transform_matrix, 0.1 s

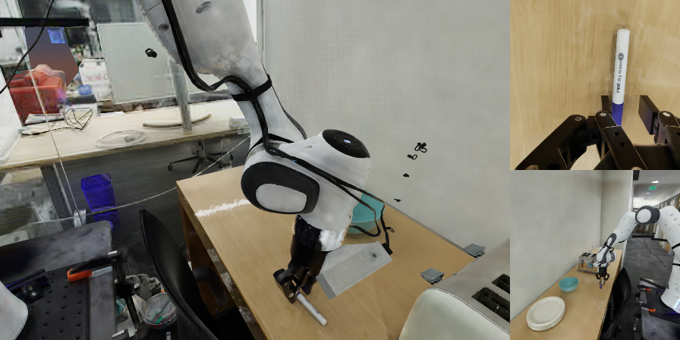R 526 -115 24, -4 16 -99, -99 -11 3, 36. Camera 266 -456 514, 39 80 -46, 90 -44 -1
matrix: 0.106 -0.993 -0.045 0.526 -0.981 -0.112 0.159 -0.115 -0.163 0.027 -0.986 0.024; gripper: 0.036

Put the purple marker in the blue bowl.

matrix: 0.103 -0.995 -0.015 0.531 -0.984 -0.104 0.143 -0.117 -0.144 0.000 -0.990 0.016
